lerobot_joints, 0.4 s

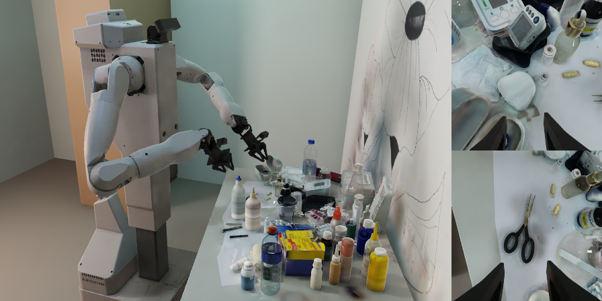R joints -16 -44 46 125 16 -46 47, 430 -21 167, 35 50 -79, 93 -6 37, 39. L joints 27 69 -62 -117 75 20 -29, 520 250 129, 70 -23 -68, -33 -94 -3, 34. Camera 1026 -1645 886, -33 88 -34, 94 35 0
{"right_j1.pos": -16.4, "right_j2.pos": -43.9, "right_j3.pos": 46.4, "right_j4.pos": 124.7, "right_j5.pos": 15.6, "right_j6.pos": -46.0, "right_j7.pos": 47.1, "right_grip.pos": 43, "left_j1.pos": 27.3, "left_j2.pos": 69.1, "left_j3.pos": -62.4, "left_j4.pos": -116.9, "left_j5.pos": 75.4, "left_j6.pos": 20.0, "left_j7.pos": -28.9, "left_grip.pos": 37}

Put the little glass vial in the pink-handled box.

{"right_j1.pos": -2.4, "right_j2.pos": -53.4, "right_j3.pos": 32.3, "right_j4.pos": 129.4, "right_j5.pos": 5.9, "right_j6.pos": -40.7, "right_j7.pos": 40.0, "right_grip.pos": 50, "left_j1.pos": 26.6, "left_j2.pos": 56.6, "left_j3.pos": -61.5, "left_j4.pos": -110.4, "left_j5.pos": 77.8, "left_j6.pos": 18.1, "left_j7.pos": -43.6, "left_grip.pos": 39}
